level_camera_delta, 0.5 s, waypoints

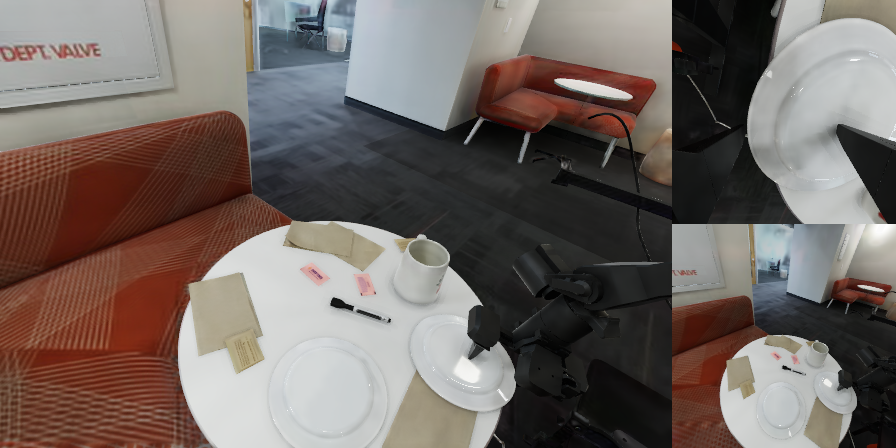R 340 507 306, -21 98 8, -90 -22 36, 86. Camera 522, 7 60 80, 99 -11 0

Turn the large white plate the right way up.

R507507498506499514500
